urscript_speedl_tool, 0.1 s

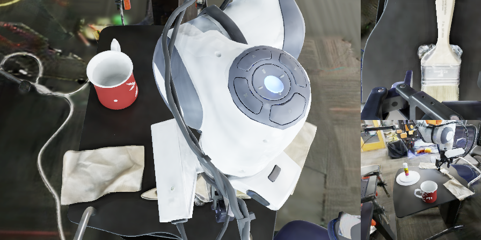R 67 531 131, -2 100 1, -13 -1 99, 88. Camera 560, 1 90 45, 100 -1 0

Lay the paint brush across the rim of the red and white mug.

speedl(in_tool([0.000, 0.003, 0.023, 0.00, 0.00, 0.00]), a=5)
rq_move(0)
